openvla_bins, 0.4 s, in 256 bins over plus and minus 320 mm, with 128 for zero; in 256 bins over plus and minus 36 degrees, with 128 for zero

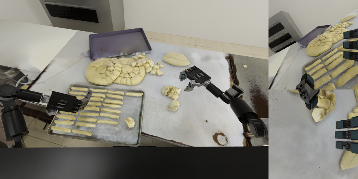R 413 -30 1020, 5 61 79, -18 79 -59, 85, tips -113 -51 139, -138 -147 136, -113 -168 137, -87 -186 130. L -415 41 824, -31 -56 77, 95 -24 21, 114, tips -111 41 144, -161 174 130, -136 197 129, -109 215 122. Base. Camera 934, 0 -56 -83

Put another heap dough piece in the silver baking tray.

128 132 136 128 131 133 187 128 128 128 128 128 128 128 128 128 128 128 128 128 128 128 128 128 128 255 128 128 128 128 128 128 128 128 128 128 128 128 128 128 128
